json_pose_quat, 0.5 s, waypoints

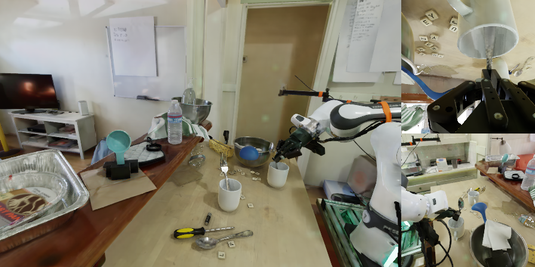R 305 -219 139, 63 40 -66, -52 86 2, 10. Camera 411 593 516, 27 -90 -34, -96 -29 3
{"arm": {"position": [0.305, -0.219, 0.139], "rotation": [0.392, -0.239, 0.880, 0.121], "gripper": 0.010}}

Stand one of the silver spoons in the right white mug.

{"arm": {"position": [0.307, -0.222, 0.127], "rotation": [0.389, -0.240, 0.883, 0.105], "gripper": 0.000}}
